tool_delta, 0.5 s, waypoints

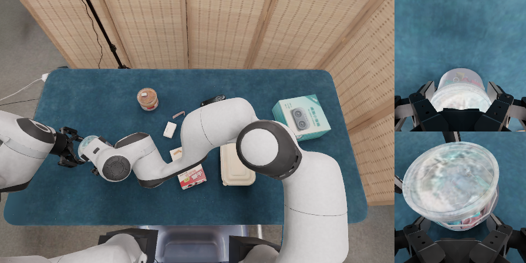R -358 829 224, -46 83 32, 58 1 81, 85. L -435 788 234, 27 96 6, -20 0 98, 78. Camera 855, 1 93 37, 100 -1 0

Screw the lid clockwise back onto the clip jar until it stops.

R500501499499500500491 L484502509501497501487
